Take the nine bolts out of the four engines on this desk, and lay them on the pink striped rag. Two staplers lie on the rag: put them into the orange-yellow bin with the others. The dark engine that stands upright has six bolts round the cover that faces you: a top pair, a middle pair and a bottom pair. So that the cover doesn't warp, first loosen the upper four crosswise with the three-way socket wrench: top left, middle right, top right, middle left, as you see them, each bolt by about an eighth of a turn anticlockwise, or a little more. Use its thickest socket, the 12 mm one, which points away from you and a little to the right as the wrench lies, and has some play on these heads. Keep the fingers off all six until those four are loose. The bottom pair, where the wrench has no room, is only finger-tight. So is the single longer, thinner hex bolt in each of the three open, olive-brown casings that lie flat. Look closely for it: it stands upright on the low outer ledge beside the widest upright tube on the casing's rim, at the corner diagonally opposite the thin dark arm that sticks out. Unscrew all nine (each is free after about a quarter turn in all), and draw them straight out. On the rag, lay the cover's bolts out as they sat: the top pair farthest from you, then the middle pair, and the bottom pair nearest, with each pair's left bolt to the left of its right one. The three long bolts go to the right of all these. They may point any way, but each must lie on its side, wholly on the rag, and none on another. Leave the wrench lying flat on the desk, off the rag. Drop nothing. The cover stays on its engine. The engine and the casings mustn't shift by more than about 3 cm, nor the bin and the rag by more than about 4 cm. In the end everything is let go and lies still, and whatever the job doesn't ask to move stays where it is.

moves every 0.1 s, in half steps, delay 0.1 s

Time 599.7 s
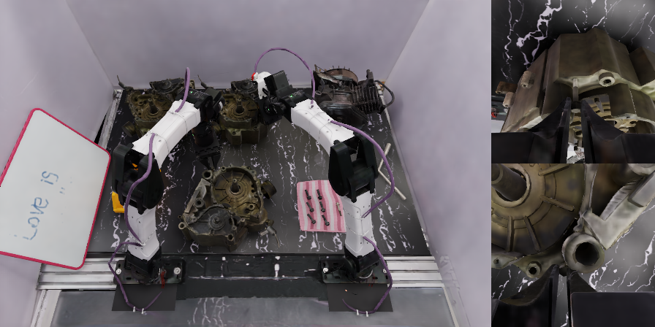C559 R515707421464574557585500553009 L474704370501600497595500533009

R500480500
R498486504
R493518509
R493548511494500497492
R493556511491500496492
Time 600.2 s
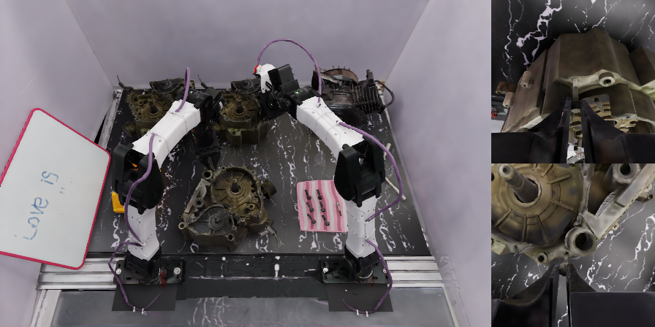C559 R516697420463571560585500553009 L474704370501600497595500533009

R494554510491500496492
R493544509494500497492
R496520505
R498496504
R498488504
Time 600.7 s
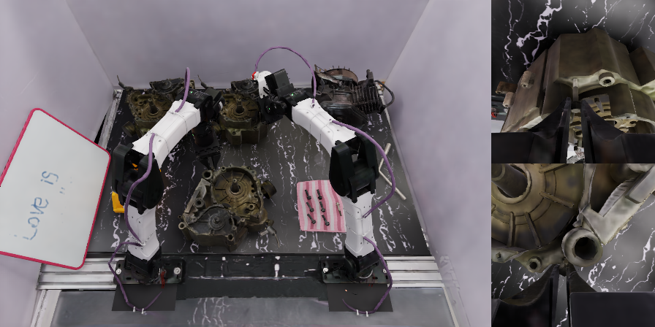C559 R516706420465575556585500553009 L474704370501600497595500533009

R497488502
R495478503
R498470504
R498458504
R498454504
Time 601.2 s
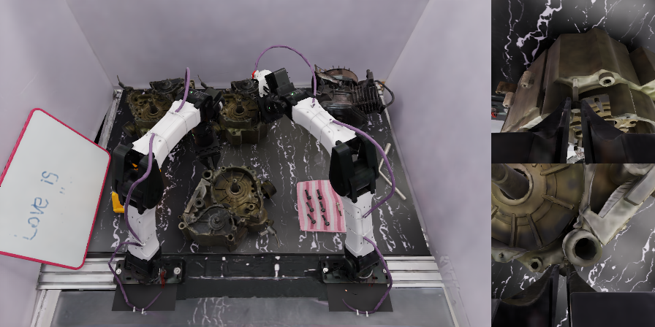C559 R515702421463573558585500553009 L474704370501600497595500533009

R497442495
R501442478
R523446452484502493492
R541448432477504488492
R561468415468506484492
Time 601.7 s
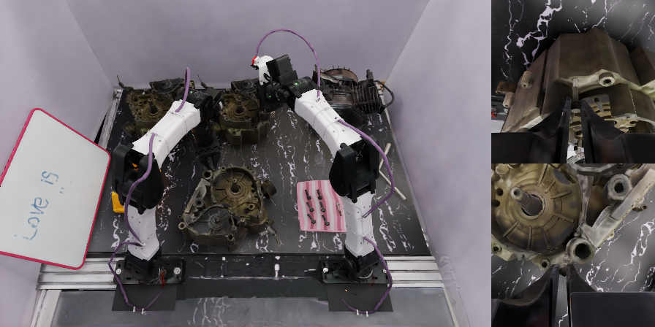C559 R515690421463572559585500553009 L474704370501600497595500533009

R578480405462508483492
R587486400459510482492
R577482417469508486492
R575482418470508488492
R574486412470506488492
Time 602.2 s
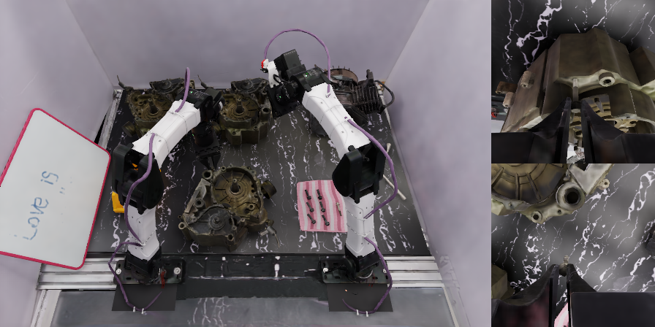C559 R527689409473585545587502549009 L474704370501600497595500533009

R578490405466506485492
R568490418471506487492
R570504414469506486492
R571518412466504485492
R579528402463504485492
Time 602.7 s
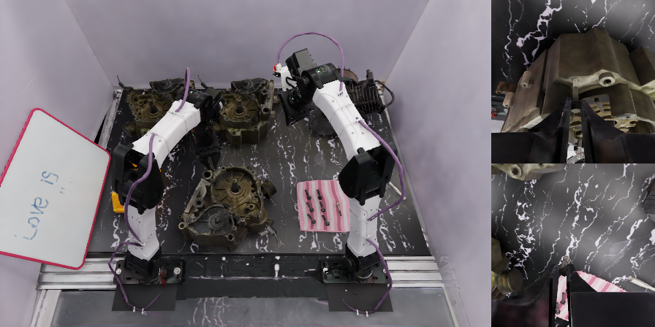C559 R537689400479591535590503544009 L474704370501600497595500533009

R571524412467504487492
R569526413467504487492
R566528415469502486492
R572538406463502485492
R564530416469502486492
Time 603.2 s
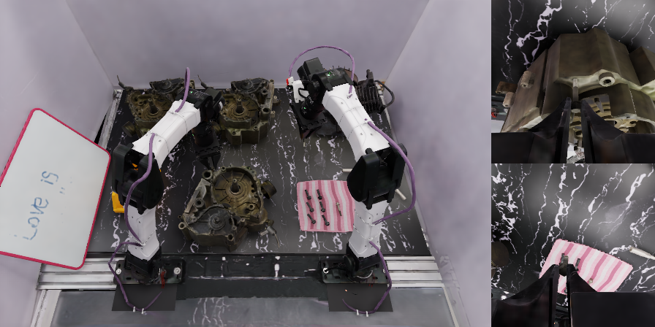C559 R548695390487597521592504540009 L474704370501600497595500533009

R566528415469502486492
R567528414469502486492
R576534404465504484492
R567526416468504484492
R567528414468502484492
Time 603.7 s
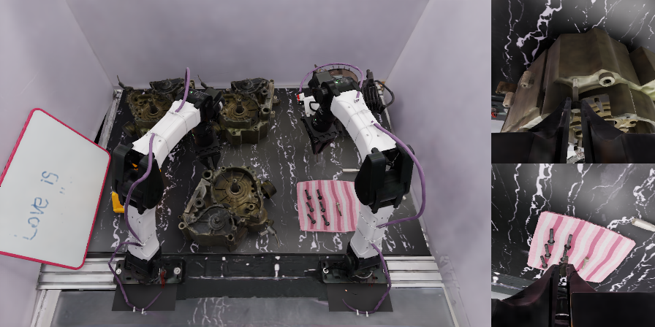C559 R559701380492599507593505536009 L474704370501600497595500533009

R569528413465502484492
R578534400461502481492
R567524414468502484492
R568524411466502483492
R569522408465502484492
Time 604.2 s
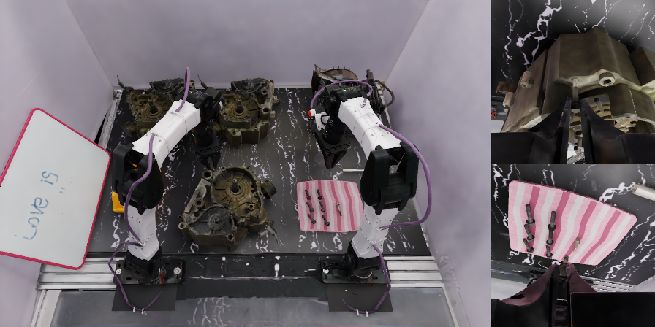C559 R568708371498600493595504532009 L474704370501600497595500533009

R576528401462502483492
R567522414466502485492
R565524413468500484492
R563526414468500484492
R566532407465500484492
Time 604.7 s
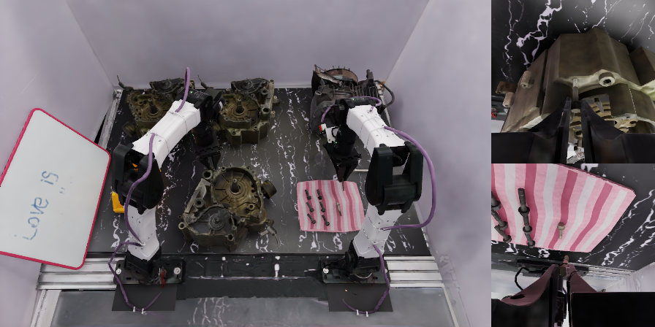C559 R579714361504598479596502528009 L474704370501600497595500533009

R558542421469500486492
R542546438474498487492
R527538451479496492492
R518538459482496492492
R513538460481496495492
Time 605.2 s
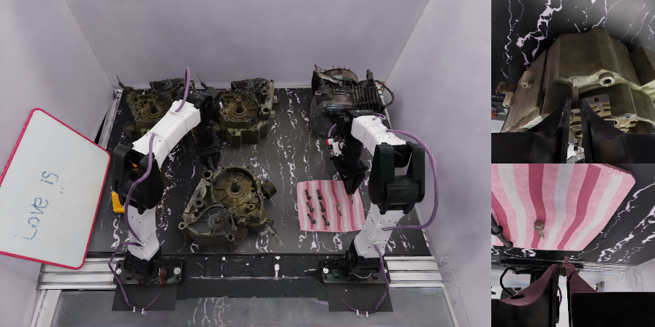C559 R585722356507596474597500526009 L474704370501600497595500533009

R512538458481496495492
R511532456479496496492
R512526458479498496492
R512522458478498494492
R512522453478498494492
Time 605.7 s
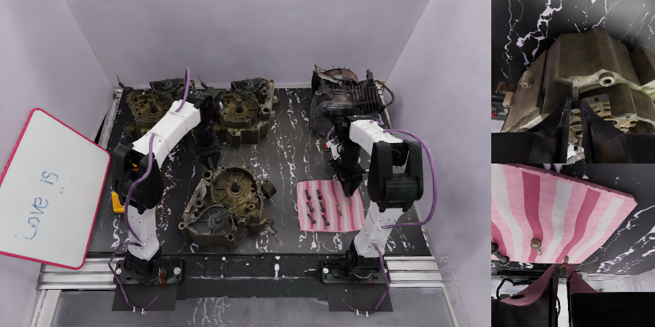C559 R585727357508596475596499526009 L474704370501600497595500533009

R511518452476498495492
R510516450476498495492
R511518452478498494492
R510516450478498494492
R510512450476498495492
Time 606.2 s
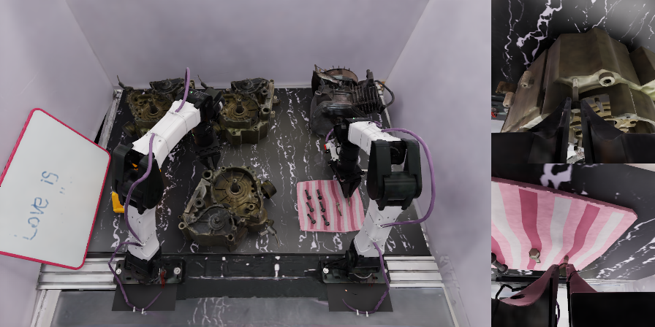C559 R585730357508596475596499526009 L474704370501600497595500533009

R511506452476498495492
R511506452476498495492
R511506452476498495492
R511506452476498495492
R509506453479498496492
R507504461482498497492
R503502477490498499492
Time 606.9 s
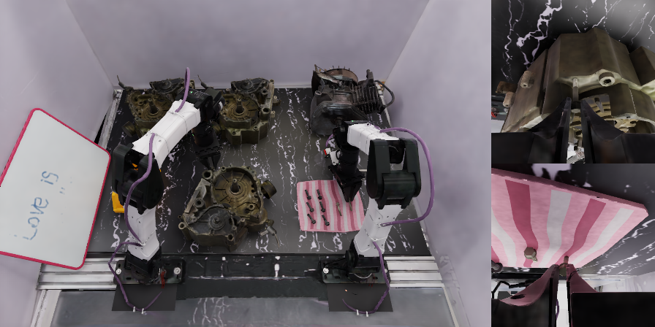C559 R586731352510594467596499527009 L473704370501600497595500533009

R500498493
hold
R499496503
R498496504
R498496504
R499496503
R499496503
R499496503
R499496503
R498498504
R499498503
R499498503503502501514 L498492501
R498498504503502501514 L497482499
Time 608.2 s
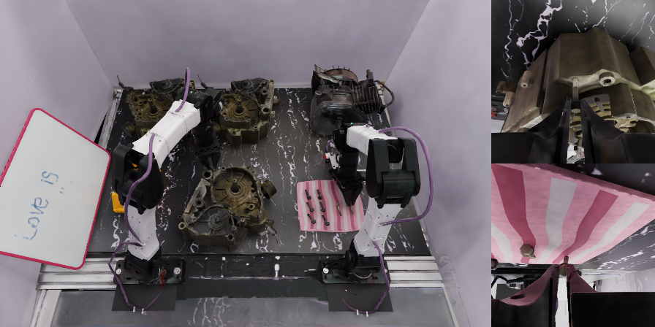C559 R587732350511593465596500528009 L473704370501600497595500533009

R499498503501500502513 L500472500
L501462502
R499486503 L504456507506506503491
R499474503 L507456508510510508491
R503444501504502500500 L511462514516518511491
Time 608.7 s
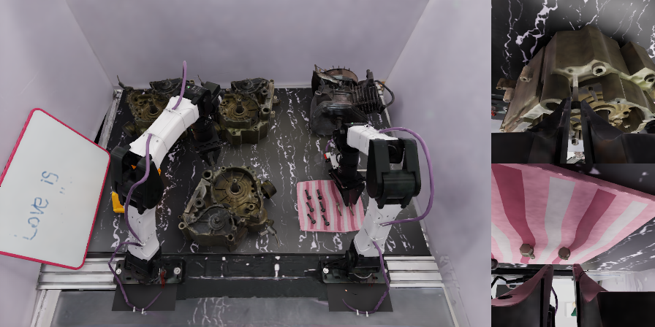C559 R587731350510593465596500528022 L475697372504600502595496532009

R505416501507502500500 L515470521521524516491
R506414503507502500500 L509486520519524517491
R518410499518506503500 L512488528524528516491
R529416490524508505500 L513484534528530516491
R537424485534512506505 L525476543538536513491
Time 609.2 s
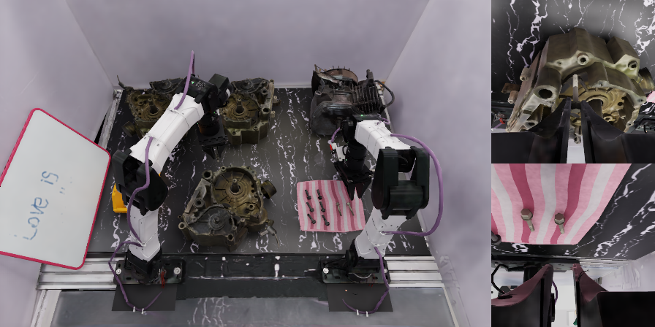C559 R589718351509596475597497525022 L478691374501599514598497518009

R539430484540512504505 L538470549543540510491
R536448483541510506506 L547470549544542507491
R536462483539508507500 L553462550546544503491
R539470491540508509500 L559456549546544499491
R539470500543506510500 L562452547546546496491
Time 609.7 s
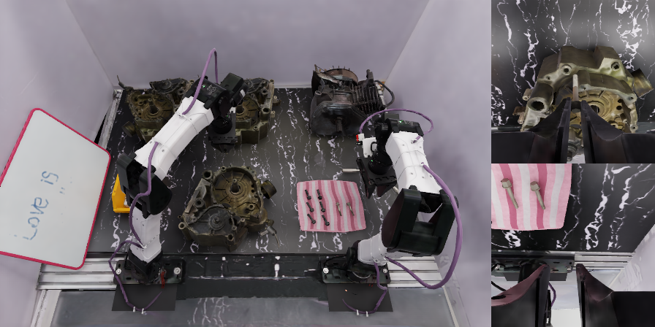C559 R598705346506600502599494512029 L487687377504595531600498492009

R538468505546506507500 L568446544546546491491
R536468509549504508500 L574442542549546489491
R537466511549504508507 L581440538549546485491
R539464514552504509507 L588440534549546485491
R538464517551502507507 L595450527544546483491
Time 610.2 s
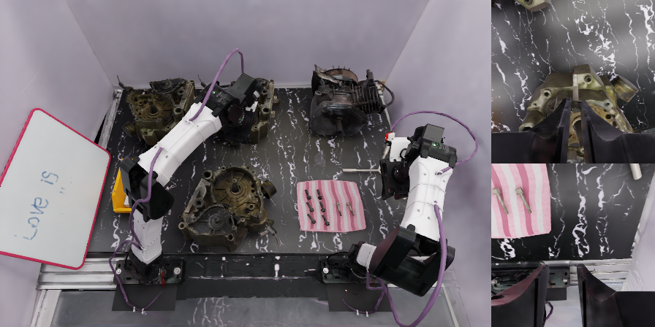C559 R608696342505594533600495499035 L502681381522586547592497462009

R537464520551500507500 L602460523541544483491
R524474525539496507500 L581470519531534486491
R523474528538494505500 L585478515528532484491
R523476528536494506500 L590480512525530483491
R526474524538496505500 L600486508524532481491
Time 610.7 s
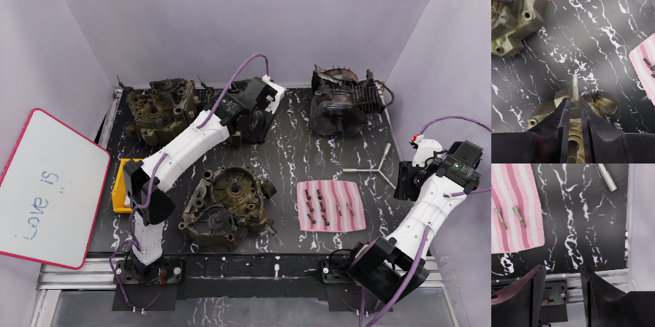C559 R612692341505586550600499493037 L514678381536578552584498445009

R525474522534498503500 L611496504524532481491
R518478527532494502500 L618506502522534482491
R514480527527492503500 L620518503520532483491
R513486525522492501500 L593518508515524486491
R510490524516492500500 L592520506515524486491
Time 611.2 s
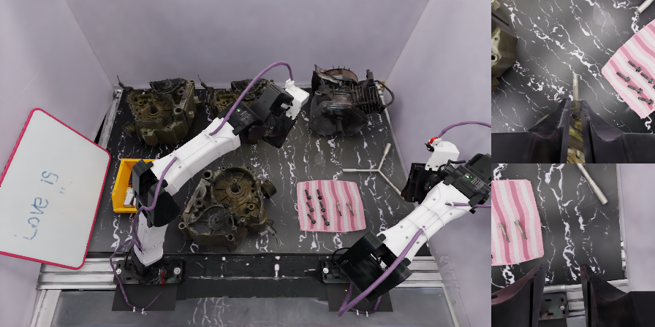C559 R616688340505579561599502489037 L531678378551570550572497430009

R508492525513492499500 L593520501515524486491
R507494524512494500500 L606524495516526484491
R509496523509494499500 L593526496515522486491
R508496521509494499500 L594532491513522487491
R508498518507496500500 L593536492513522487491
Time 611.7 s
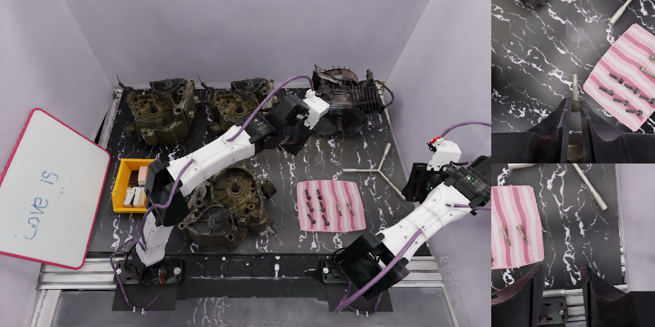C559 R616687342505576565600501492037 L545683375561565545561497421009

R505500513 L599538490514522485491
R505502509 L584534492512520486491
R502502503 L583540488511518487491
L584540485511518487491
L592546483512518486491
